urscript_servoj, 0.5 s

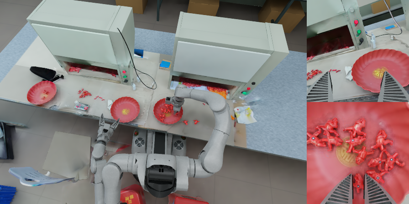R joints 25 -22 -128 -92 74 -56 30, 500 -112 22, 0 0 -100, 98 -21 1, 25. L joints 147 -2 -40 -158 -8 24 -26, 361 391 147, 92 3 -38, -10 -95 -30, 119. Camera -118 33 1321, 48 3 -88, 8 -100 0
servoj([0.4362, -0.3899, -2.2345, -1.6046, 1.2954, -0.9692, 0.5225]) # right
rq_move(202) # right
servoj([2.5677, -0.0276, -0.6938, -2.7651, -0.1461, 0.4275, -0.4457]) # left
rq_move(3) # left

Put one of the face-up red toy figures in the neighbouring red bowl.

servoj([0.4353, -0.3898, -2.2375, -1.6066, 1.2863, -0.9628, 0.5277]) # right
rq_move(255) # right
